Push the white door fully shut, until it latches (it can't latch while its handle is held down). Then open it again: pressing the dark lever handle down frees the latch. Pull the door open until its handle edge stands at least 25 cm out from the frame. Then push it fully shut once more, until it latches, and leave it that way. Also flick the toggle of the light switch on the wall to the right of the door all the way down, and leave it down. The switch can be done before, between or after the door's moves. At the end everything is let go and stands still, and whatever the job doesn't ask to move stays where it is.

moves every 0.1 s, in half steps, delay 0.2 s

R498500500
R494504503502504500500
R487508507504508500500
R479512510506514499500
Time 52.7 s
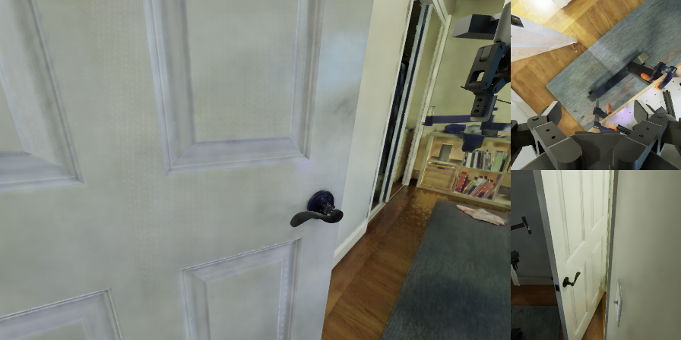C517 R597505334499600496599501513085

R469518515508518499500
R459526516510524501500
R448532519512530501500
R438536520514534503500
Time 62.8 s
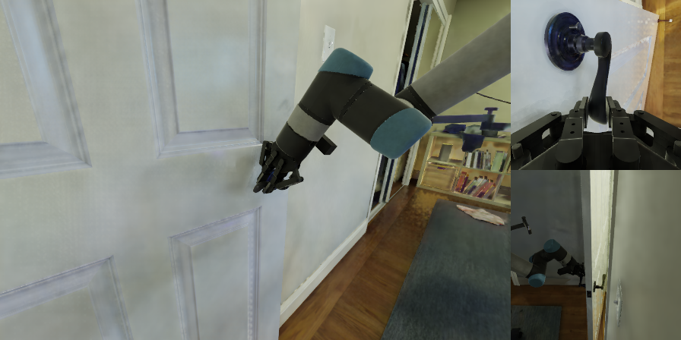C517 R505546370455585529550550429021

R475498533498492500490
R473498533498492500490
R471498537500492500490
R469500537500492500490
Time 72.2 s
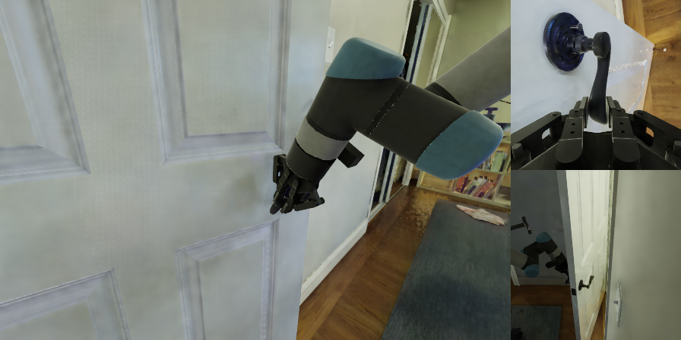C517 R515550351474587542548550428021

R519486448492508517490
R516488458493506513490
R514488458493506513490
R514490456493506511490
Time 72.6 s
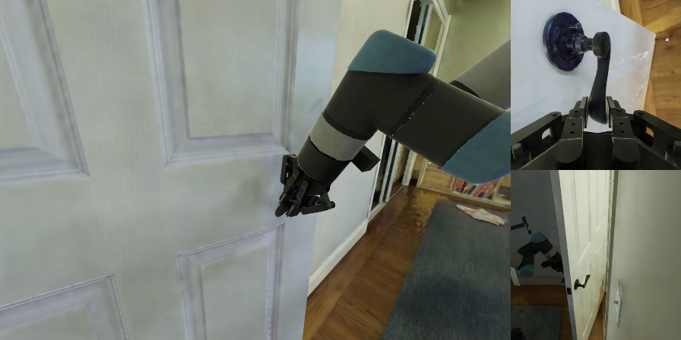C517 R518548346469586540543550425021

R516490454495506511490
R517490450495506511490
R517490448495506513490
R517488448495508513490
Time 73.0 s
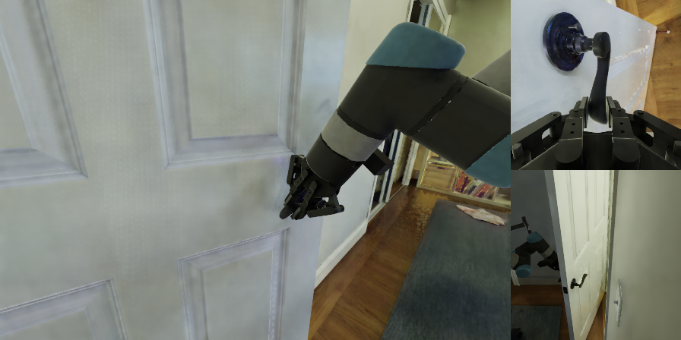C517 R519548341467586539538550422021

R515488450495508513490
R514490452495506509490
R514492454497506506490
R507494471
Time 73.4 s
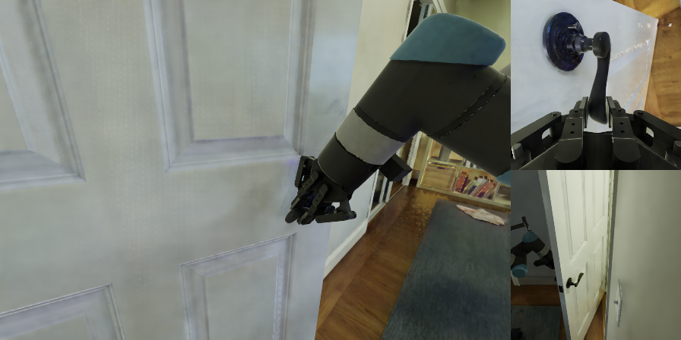C517 R522547336465585539533550420021

R503494486498500502490
R494494505
R490494519500494502490
R485494530500492502490
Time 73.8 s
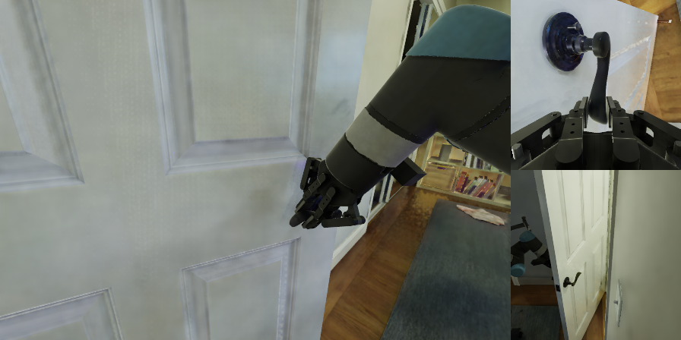C517 R522547334464585539532550419021

R482496538500492502490
R480496542500490502490
R480496544500490502490
R478496544500490502490
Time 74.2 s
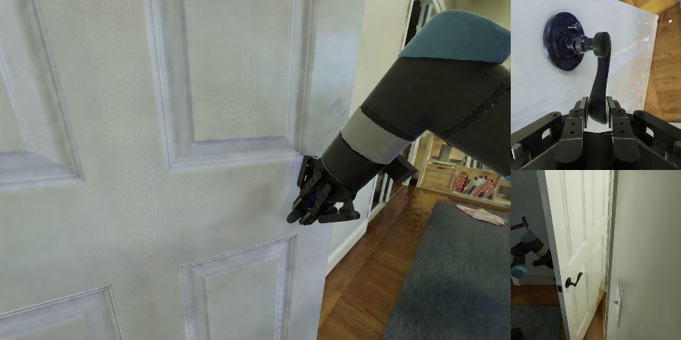C517 R521546337463585538534550420021

R481496536500492502490
R481496536500492502490
R481496536500492500490
R480496540500492500490
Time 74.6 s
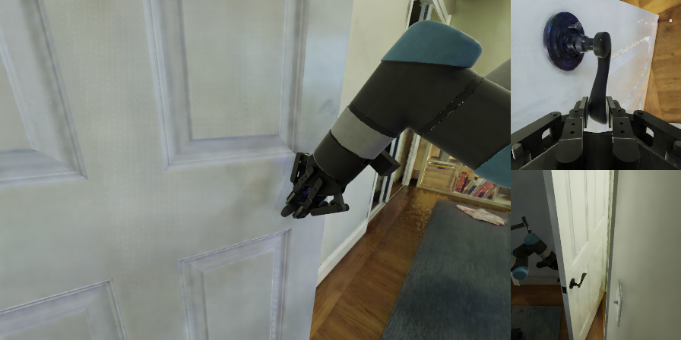C517 R519546343461585536537550422021

R478496542500492500490
R476496542500492500490
R476496542500492502490
R476498542500492502490
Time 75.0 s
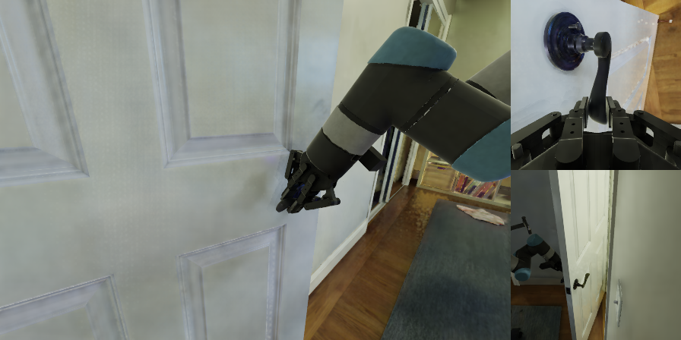C517 R517546347461585535539550423021

R479498536498492502490
R479498536498492502490
R477498536498492500490
R477498536500492500490
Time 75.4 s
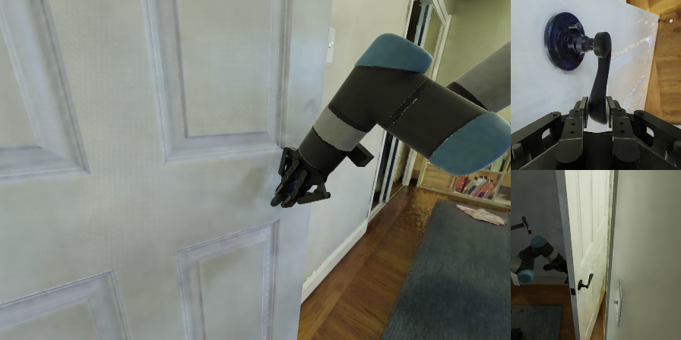C517 R515546353459585534541550424021

R476498539500492500490
R476498541500492500490
R474498541500492500490
R474498541500490500490
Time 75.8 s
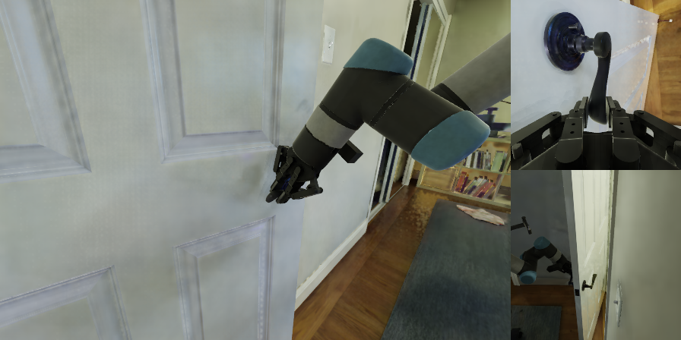C517 R512546357458585533544550425021

R477498534500492500490
R477498534498492500490
R477498534498492502490
R475498537498492502490
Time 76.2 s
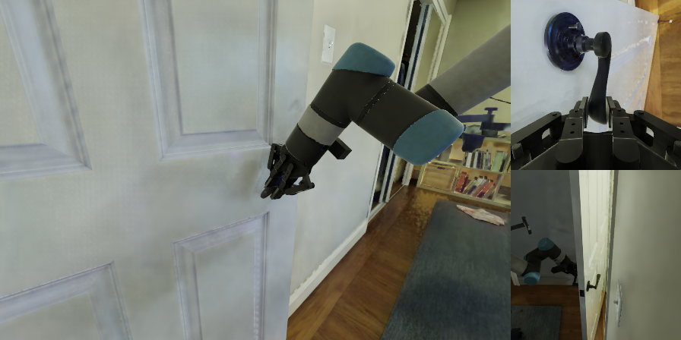C517 R509546362457585531546550427021

R473498537500492502490
R472498539500492500490
R472498539500492500490
R472498539500492500490
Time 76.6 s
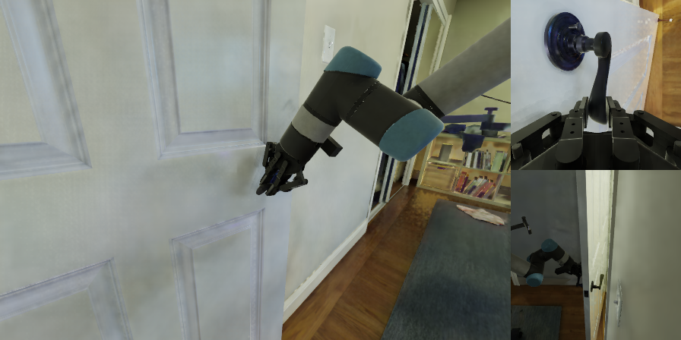C517 R507546367456585530548550428021

R475498533500492500490
R475500533500492500490
R475500533498492500490
R473500535498492500490
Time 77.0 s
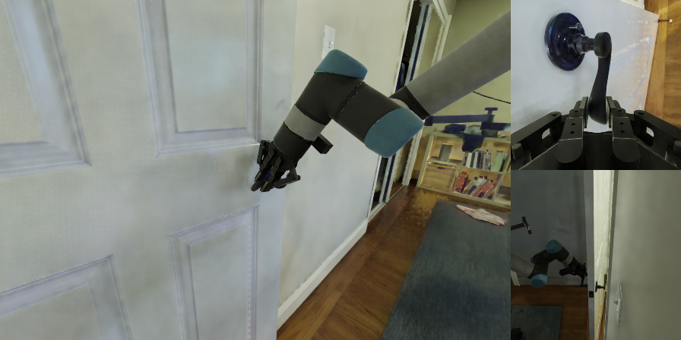C517 R504546372455585529551550430021

R471498535498492500490
R469498537500492500490
R469500537500490500490
R471500535500492500490
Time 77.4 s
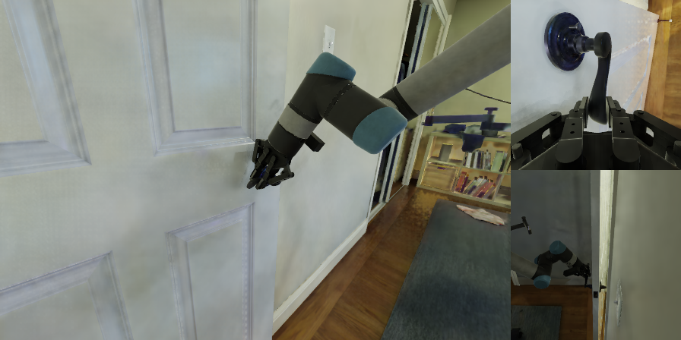C517 R501546376454585527553550432021

R475500531500492500490
R475500529500492500490
R476500526498494500490
R478498524498494500490
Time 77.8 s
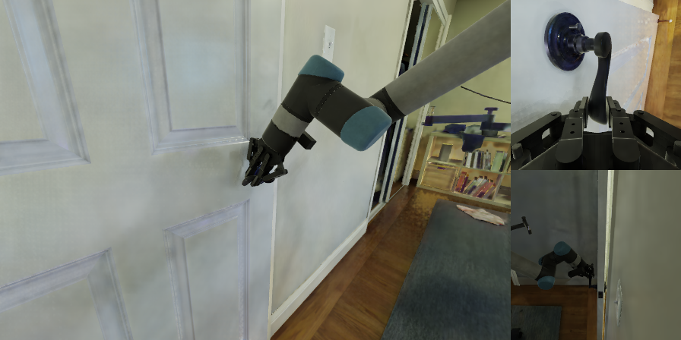C517 R497546380454585526555550433021

R478498522
R480500520500494500490
R482500518
R483500516
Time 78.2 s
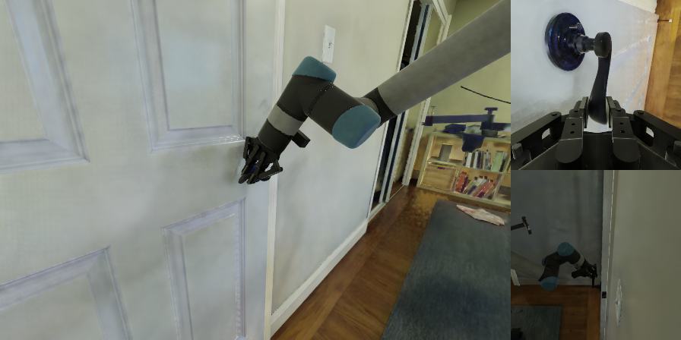C517 R495546384453585524557550435021

R485500513500496500490
R487500511
R487500509498496500490
R489500509
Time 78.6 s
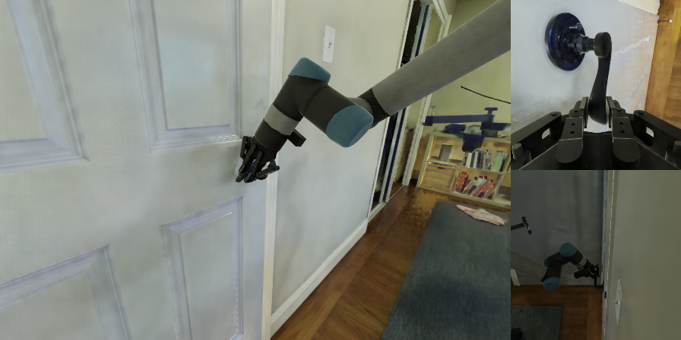C517 R493546386453585524558550436021

R489500507
R491500507
R491500507500498500490
R492500505
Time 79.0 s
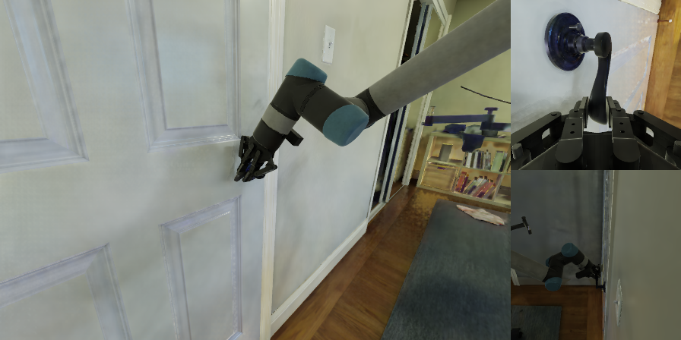C517 R492546387452585523558550436021

R492500505
R492500505500498500490
R492500505
R492500505498498500490
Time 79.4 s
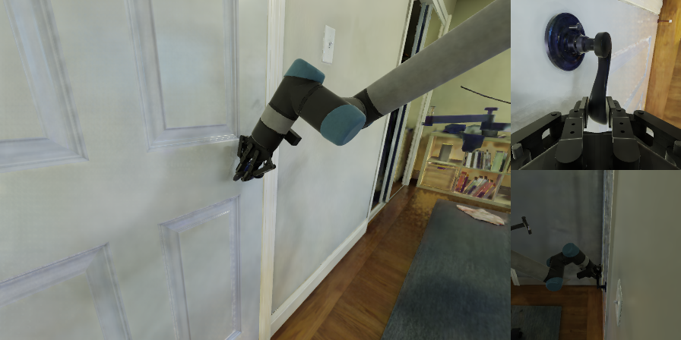C517 R491546388452585523559550437021

R492500503
R492500503
R494500503498498500490
R494500503
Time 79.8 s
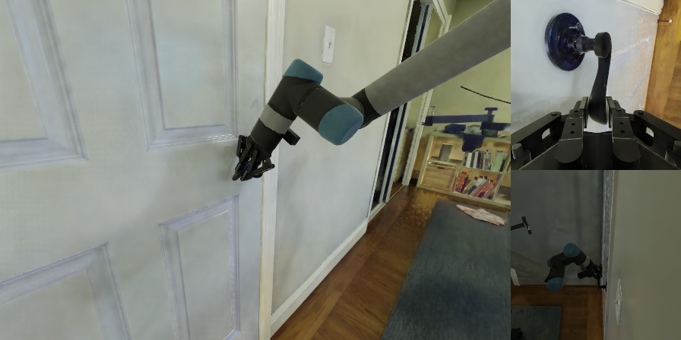C517 R491546389452585523559550437021

R494500505500496500490
R494500503
R496500500
hold
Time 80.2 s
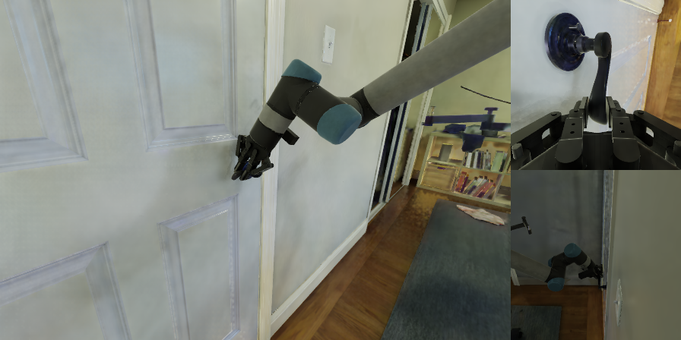C517 R490546390452585522560550437021

hold
hold
hold
hold
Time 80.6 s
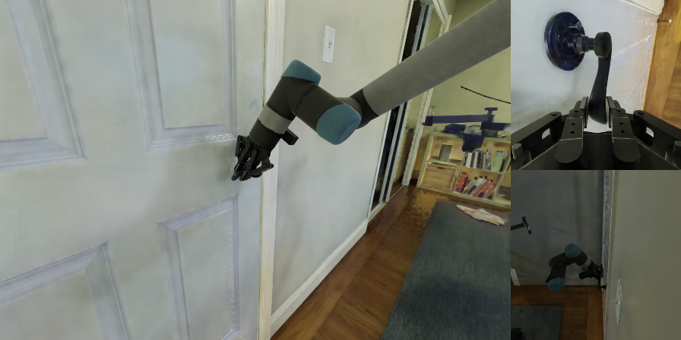C517 R490546389452585522560550438021

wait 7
R500498498500502502525
R502498496500502502525
R502498496500502502525
R502496496500502502525
R505490493500500500521
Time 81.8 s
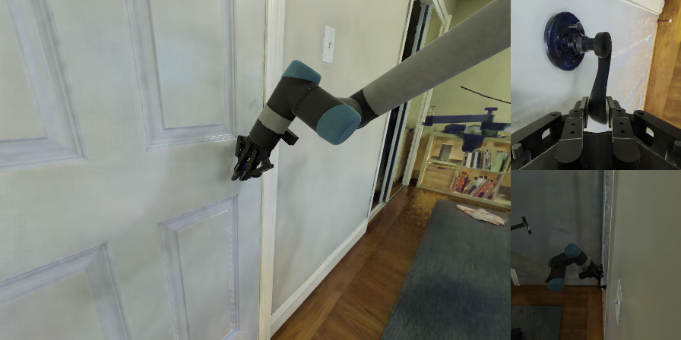C517 R490546389452585522560550438026

R507484493500500498506
R513474491
R517466488502500498500
R521460486
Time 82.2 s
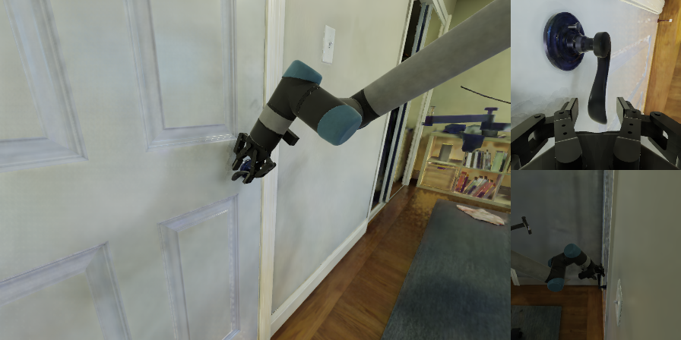C517 R490546389452585522560550437046

R525456486
R521462488
R523460488502500500460
R523460488502500500460
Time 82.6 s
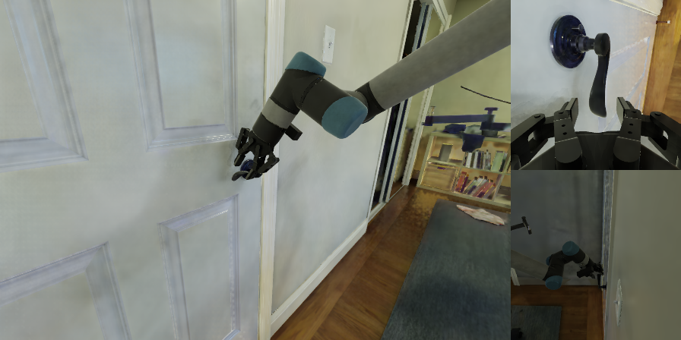C517 R493542388452585523560550438046

R519466490500500500460
R515474492
R510482495500500500465
R508488497500500500480
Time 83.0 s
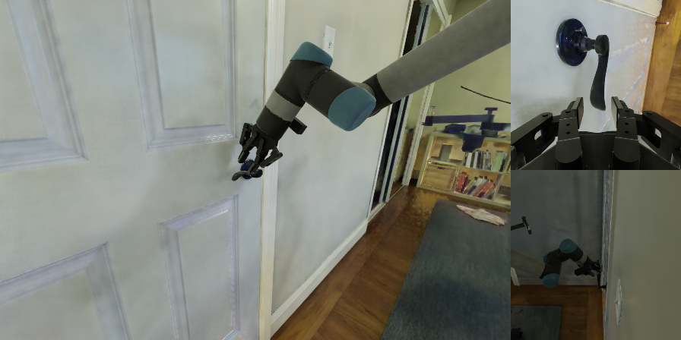C517 R495538387452585523560550438020

R506492497500500500493
R504494498500500500494
R502496498
hold
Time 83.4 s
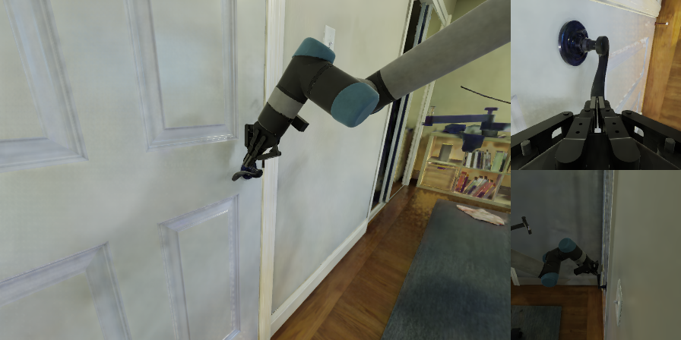C517 R495537386452585523560550438001

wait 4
R514486503502502500499
R551444503508504503499
R599394501517506504499
R642356494525508508499
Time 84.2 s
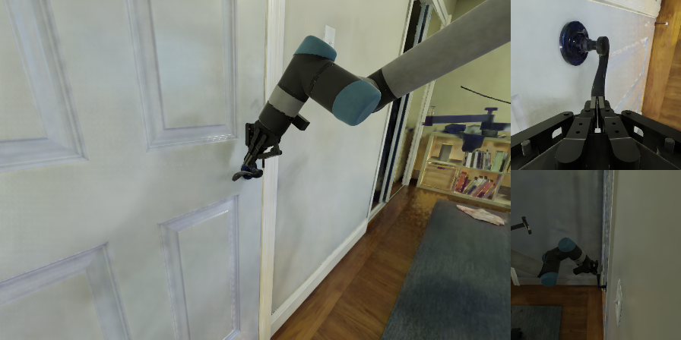C517 R496535386452585523560551438001

R663344486529510507499
R647366484527508507499
R607406486518506504499
R567444491512504503499
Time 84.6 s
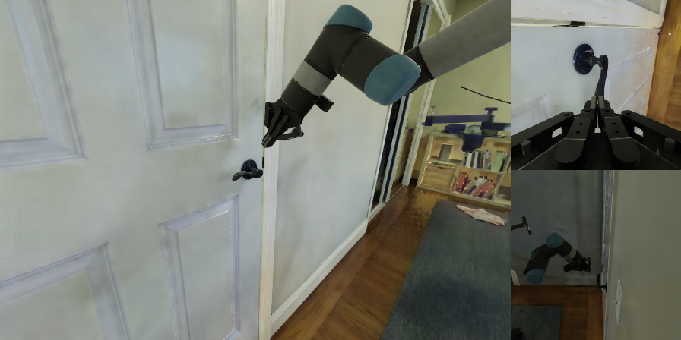C517 R513519385451581533556558441001

R538470496506502501499
R518486500
R510492501
R504496502
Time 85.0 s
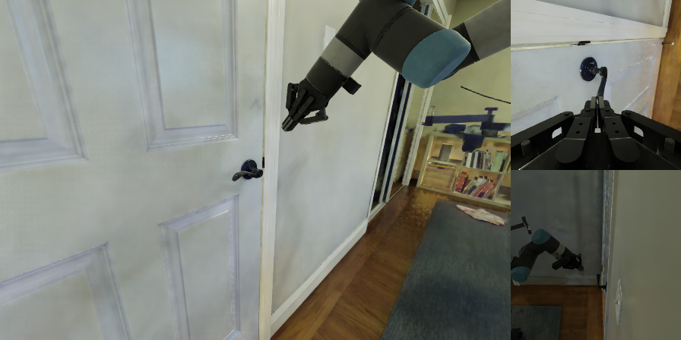C517 R521512384450579537555561443001

hold
hold
hold
hold
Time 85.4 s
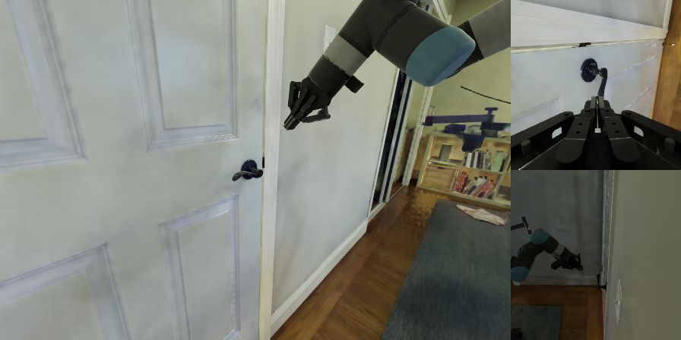C517 R521511384450578538554562443001

R502486526502504504499
R517442593509508511499
R546378688518516524499
R543386677516516523499
R587326755527522532499
R574362702520518524499
R630306767533522529499
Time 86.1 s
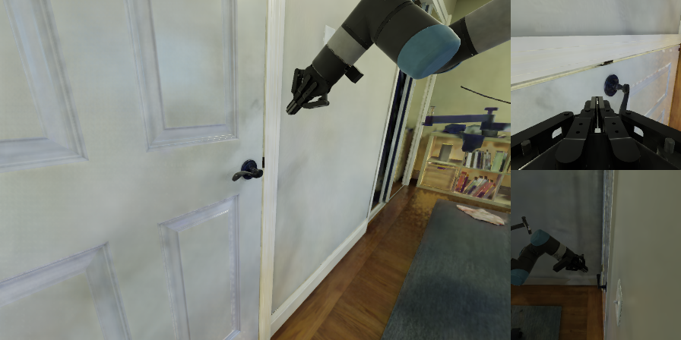C517 R526499403447571546545570445001

R608348707526518522499
R585386653520512516499
R641340693530518519499
R613374650524514516499
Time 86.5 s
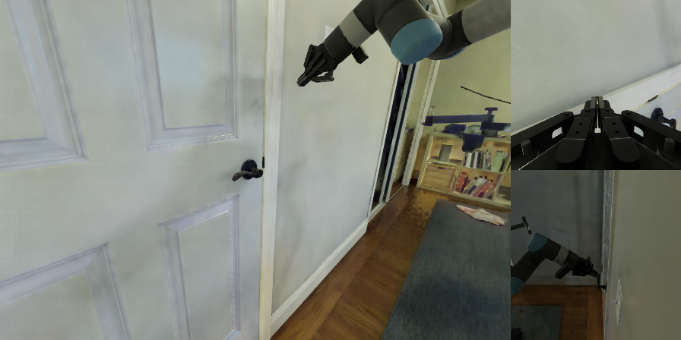C517 R539478431444559558533580450001

R684316701536520519499
R650354656529516513499
R697322672538518514499
R653366626529514509499
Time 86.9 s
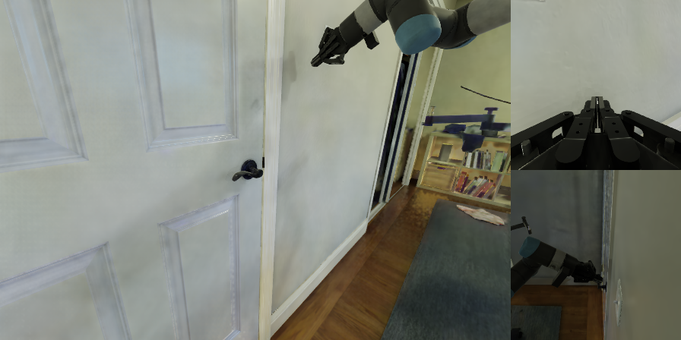C517 R556460451445548568524588458001

R670358622531514509499
R648380598527512505499
R609414570518508504499
R571446545512506503499
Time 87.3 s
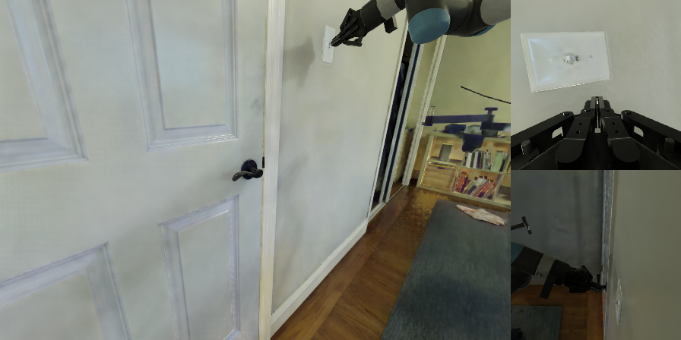C517 R576442467448535578517593469001

R539472526506502501499
R517488514
R507496509
R501500506
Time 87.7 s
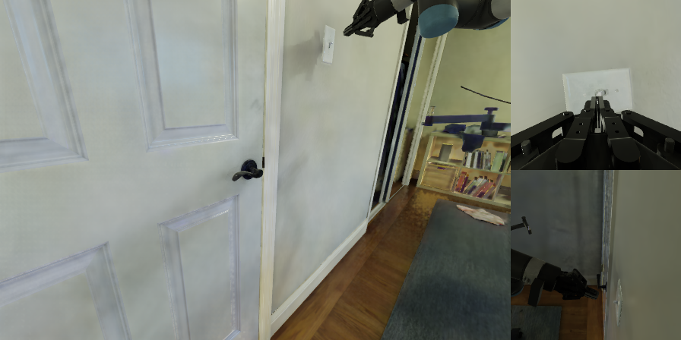C517 R585435472449531581516595473001

R498504504
R498504502
R498504502
hold
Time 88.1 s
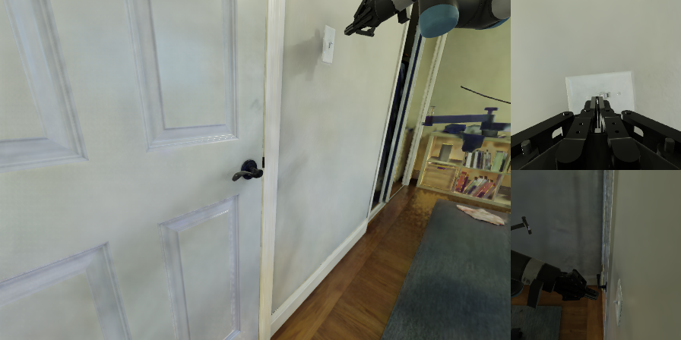C517 R585435473449531580516595474001

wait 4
R493498509502498502499
R486496517506494503499
R478494526509492505499
R475492533511490505499
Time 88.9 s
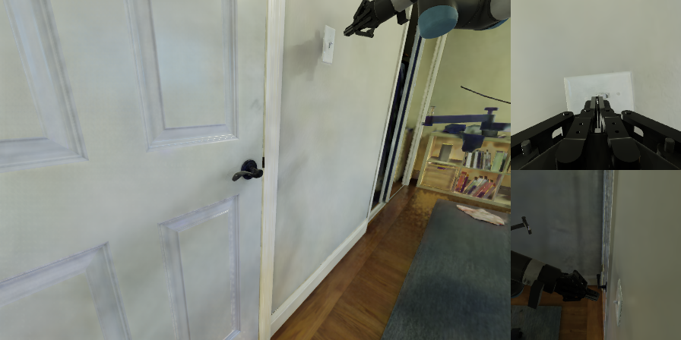C517 R585436474449530580516595474001

R479494528509492505499
R477496528507492505499
R475496531507490505499
R473496531509490505499
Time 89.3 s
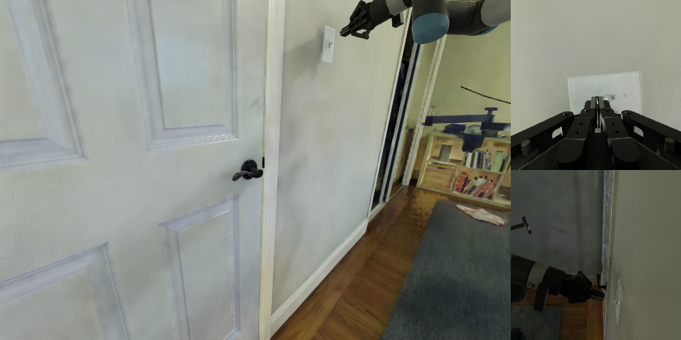C517 R582435477445526579515596478001

R473500529507492505499
R472504527504494504499
R478510520
R481516516
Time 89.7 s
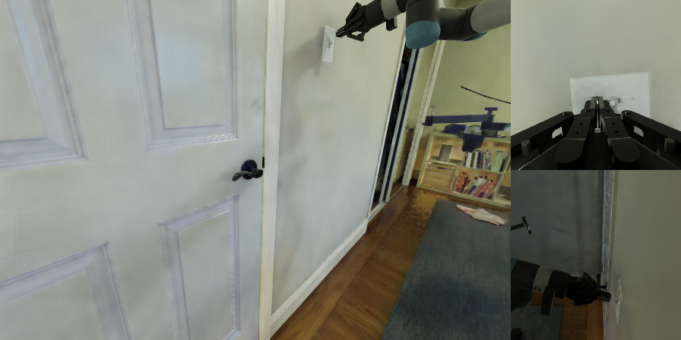C517 R579435481442523578513597481001

R487522509
R492526505
R494528503
R496532500
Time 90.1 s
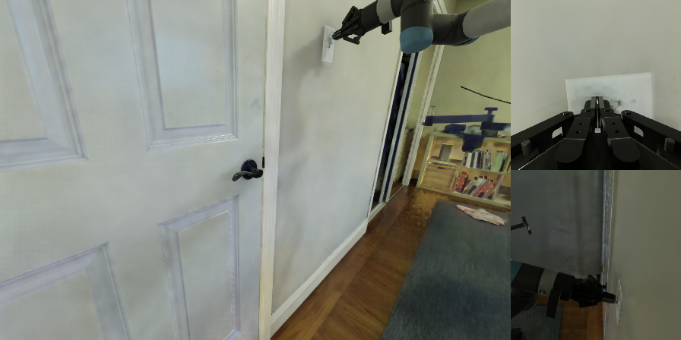C517 R578437483441523578513597482001

R496534500
R496534498
R500530496
R503524492
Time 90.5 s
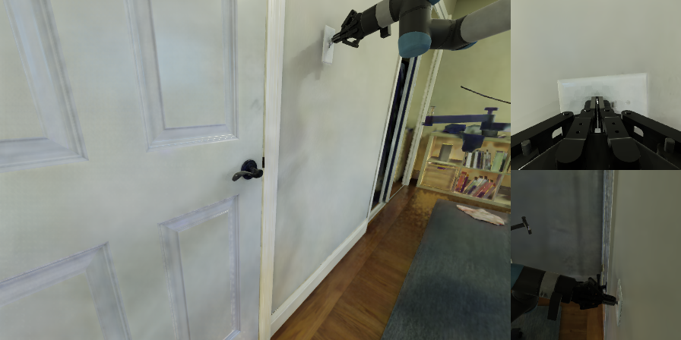C517 R577440483441522578513598482001

R513514485
R518506478
R524498474
R520496478
